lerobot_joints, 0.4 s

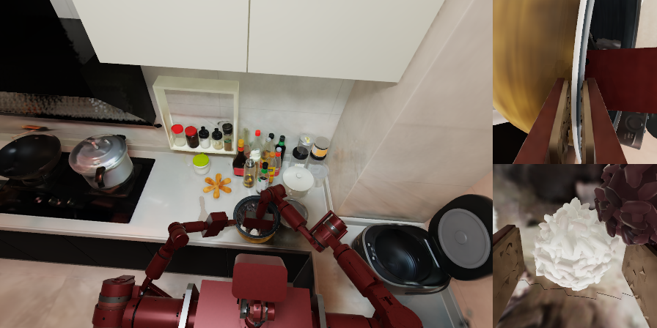R joints -23 111 40 -21 49 88 34, 446 -5 36, -16 12 -98, 2 -99 -12, 47. L joints 64 88 -62 -102 -47 66 -62, 441 100 136, 38 -82 -42, 18 -38 91, 4. Camera -95 33 1224, 64 2 -77, 7 -100 3
{"right_j1.pos": -22.8, "right_j2.pos": 110.6, "right_j3.pos": 40.3, "right_j4.pos": -21.1, "right_j5.pos": 48.9, "right_j6.pos": 88.5, "right_j7.pos": 33.7, "right_grip.pos": 63, "left_j1.pos": 63.5, "left_j2.pos": 88.5, "left_j3.pos": -62.2, "left_j4.pos": -102.0, "left_j5.pos": -46.9, "left_j6.pos": 66.0, "left_j7.pos": -62.1, "left_grip.pos": 6}

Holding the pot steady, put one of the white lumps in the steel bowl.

{"right_j1.pos": -22.8, "right_j2.pos": 110.6, "right_j3.pos": 40.3, "right_j4.pos": -21.0, "right_j5.pos": 48.9, "right_j6.pos": 88.5, "right_j7.pos": 33.7, "right_grip.pos": 38, "left_j1.pos": 63.5, "left_j2.pos": 88.5, "left_j3.pos": -62.2, "left_j4.pos": -102.0, "left_j5.pos": -46.9, "left_j6.pos": 66.0, "left_j7.pos": -62.1, "left_grip.pos": 0}
